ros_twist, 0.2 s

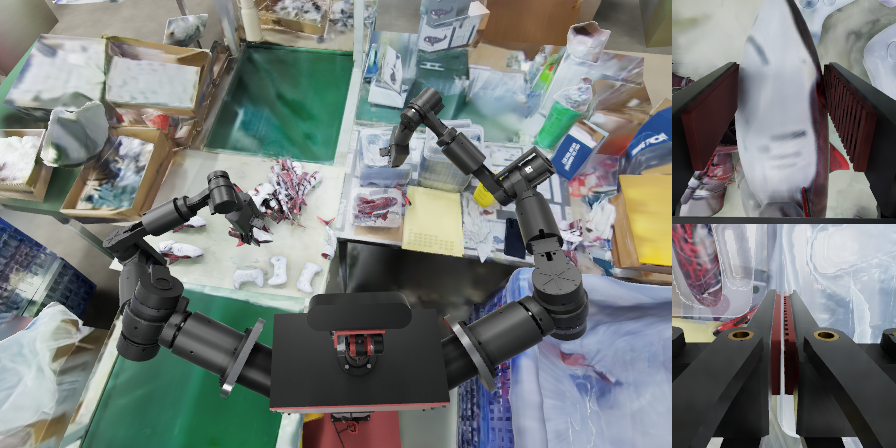R 637 -168 227, 31 1 -95, 95 2 31, 1. L 408 299 141, 1 -11 -99, -91 42 -6, 49. Camera -179 30 1318, 47 0 -88, -3 -100 -2

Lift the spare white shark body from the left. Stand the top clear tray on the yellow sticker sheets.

right_twist: {linear: {x: -0.007, y: -0.004, z: 0.009}, angular: {x: 0.00, y: -0.01, z: 0.01}}
right_gripper: {position: 0.000}
left_twist: {linear: {x: 0.001, y: -0.009, z: 0.006}, angular: {x: -0.01, y: 0.02, z: 0.00}}
left_gripper: {position: 0.042}
